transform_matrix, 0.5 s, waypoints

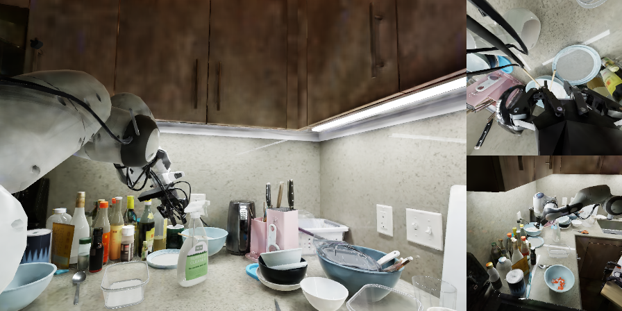R 778 259 170, 27 -28 -92, -1 96 -29, 46. Camera -29 -295 383, 93 37 7, 37 -93 3
matrix: -0.962 -0.006 0.274 0.778 -0.085 0.957 -0.277 0.259 -0.261 -0.290 -0.921 0.170; gripper: 0.046

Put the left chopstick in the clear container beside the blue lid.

matrix: -0.959 0.003 0.282 0.798 -0.076 0.960 -0.268 0.242 -0.272 -0.279 -0.921 0.105
